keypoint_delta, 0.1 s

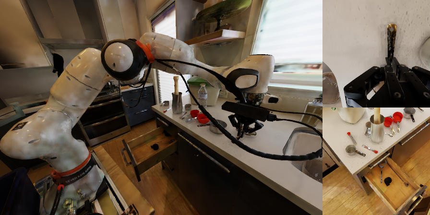R 358 352 393, 0 100 -4, -51 4 86, 10. Camera 379, -4 40 91, 100 9 0

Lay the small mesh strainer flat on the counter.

R510514498501499505512500487
